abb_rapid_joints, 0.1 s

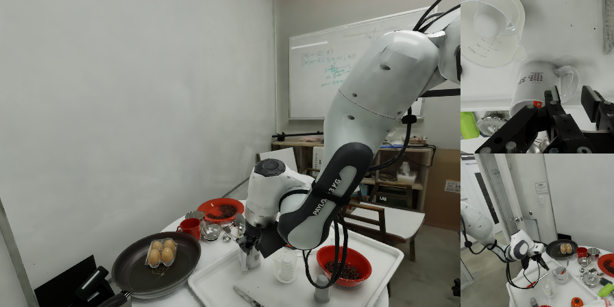R joints 20 58 -19 -97 -8 168 45, 716 4 132, 29 -25 -92, 46 88 -9, 31. Camera 422 545 606, 53 -81 -24, -84 -54 -6
MoveAbsJ [19.8,58.1,-19.0,-96.6,-7.7,167.5,45.4], vmax, fine, tool0;
g_MoveTo 31.0;

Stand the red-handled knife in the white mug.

MoveAbsJ [9.9,55.3,-4.9,-95.7,-6.7,154.9,32.6], vmax, fine, tool0;
g_MoveTo 30.7;
